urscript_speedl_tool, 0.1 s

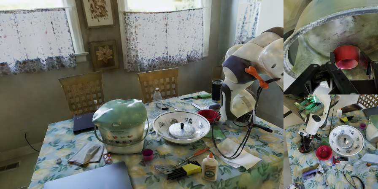R 591 605 993, 44 83 34, -62 0 78, 47. Camera 629, -3 37 93, 100 7 0

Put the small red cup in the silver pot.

speedl(in_tool([0.000, 0.000, 0.000, 0.00, 0.00, 0.00]), a=5)
rq_move(235)
